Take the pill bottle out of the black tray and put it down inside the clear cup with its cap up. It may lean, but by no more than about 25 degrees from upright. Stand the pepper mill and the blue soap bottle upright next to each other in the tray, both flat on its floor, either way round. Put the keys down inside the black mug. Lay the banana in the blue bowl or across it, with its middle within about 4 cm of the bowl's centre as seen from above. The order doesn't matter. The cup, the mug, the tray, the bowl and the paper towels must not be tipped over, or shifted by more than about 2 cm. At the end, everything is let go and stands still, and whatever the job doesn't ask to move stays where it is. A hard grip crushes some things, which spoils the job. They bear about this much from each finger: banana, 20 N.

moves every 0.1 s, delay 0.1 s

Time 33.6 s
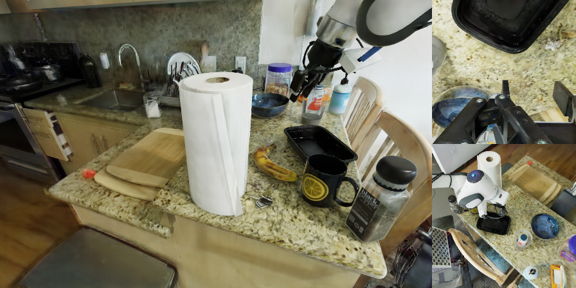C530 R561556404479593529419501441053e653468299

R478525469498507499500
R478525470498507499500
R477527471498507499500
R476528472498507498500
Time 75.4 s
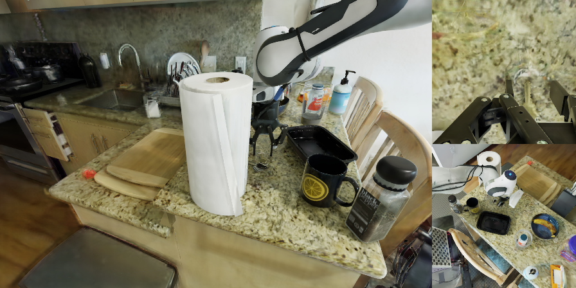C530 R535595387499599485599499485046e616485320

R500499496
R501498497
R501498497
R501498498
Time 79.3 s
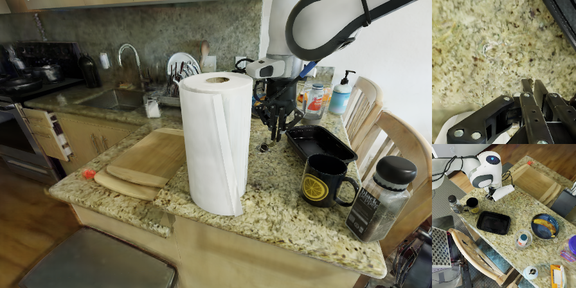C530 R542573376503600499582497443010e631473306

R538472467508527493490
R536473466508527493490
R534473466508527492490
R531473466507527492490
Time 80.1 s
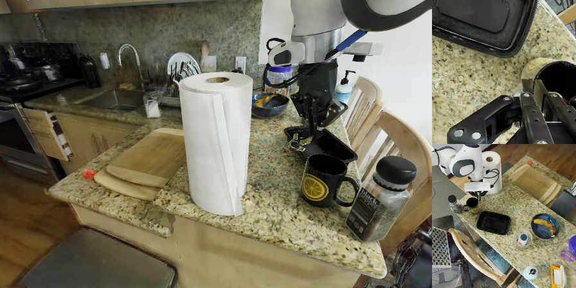C530 R559559356524597504540494408010e645468295

R512465475504526490490
R506466478503526489490
R502468480502526489490
R497474483500527489490
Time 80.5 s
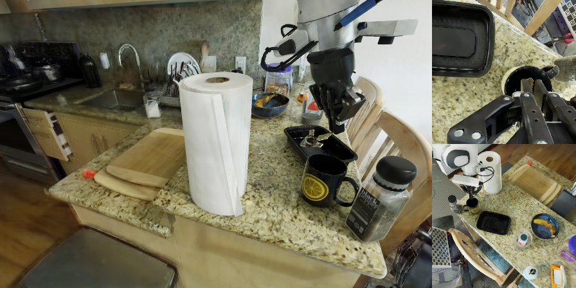C530 R564551347536593500514494401010e646468294

R493480484499527489490
R491486487498527488490
R489490489497527488490
R489493491497527487490
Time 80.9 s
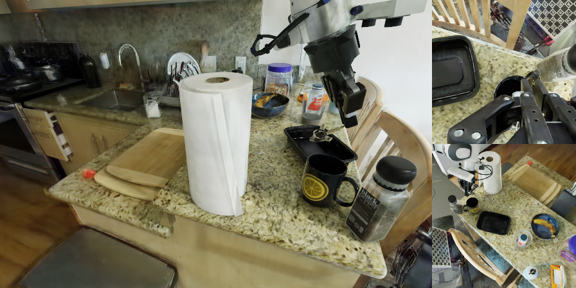C530 R566545342545589490488495401010e640469296

R489495494496527487490
R490497496495527488490
R490499498495527488490
R491501499494527488490
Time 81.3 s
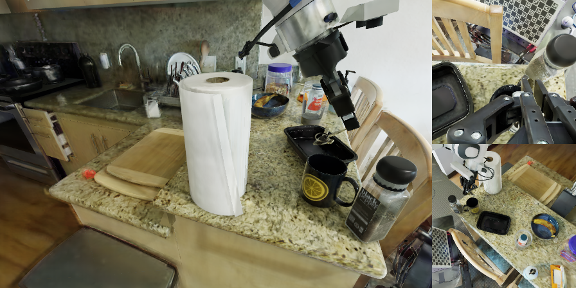C530 R565545339553581475462496407010e631472301

R491502499494527488490
R491504499493527488490
R491505500492527488490
R491506501491527489490
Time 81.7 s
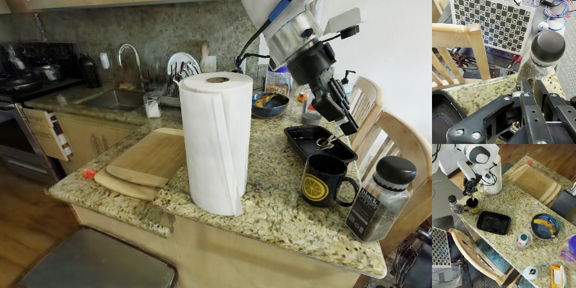C530 R565547337554573457440498420010e624476306

R492506501491527489490
R492518502492522492490
R493527502494517494490
R494524501496511496490
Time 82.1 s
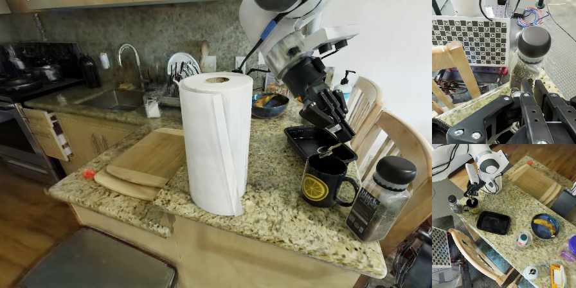C530 R564552337549563440423500437010e620480312

R494527500498507498490
R494526499499505500490
R495525499500504502490
R496523498500504502490
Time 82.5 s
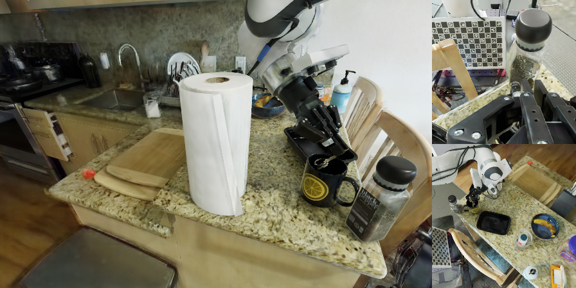C530 R563560338549559436420502440010e617483315

R496517498500503502490
R496514498500503503491
R496512498500503503491
R496512498500503503491
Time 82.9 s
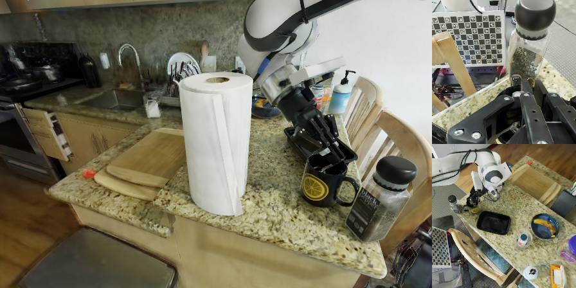C530 R563565338549559436419502441010e616483315

R496511498499502503491
R496512498499502503491
R496512498499502503491
R496510498499502503491
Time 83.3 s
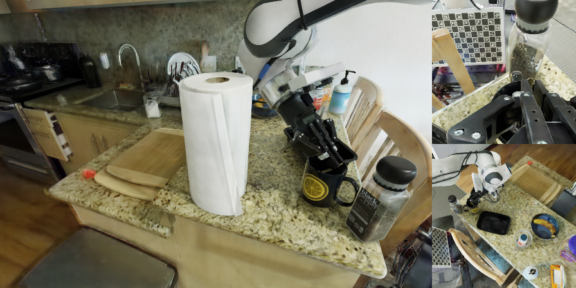C530 R563568338548559435419503442006e615484315

R496507498499502503500
R496504498499502503500
R496503499500501504500
R500500500500500500500
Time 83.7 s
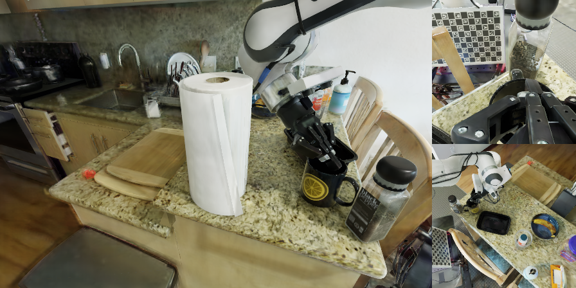C530 R564569337548559435419503442000e615484316

hold
hold
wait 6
R501484500501500501519
R501468500503500502519
